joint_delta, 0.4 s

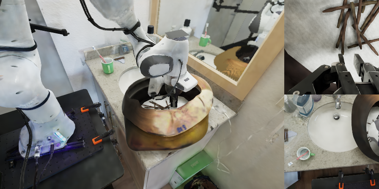R joints -8 13 -13 -136 -1 157 18, 505 -202 52, 11 -9 -99, 64 77 0, 23. Camera 128 -498 565, 40 60 -69, 85 -52 3

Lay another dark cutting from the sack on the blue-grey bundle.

R496535499502499547505499
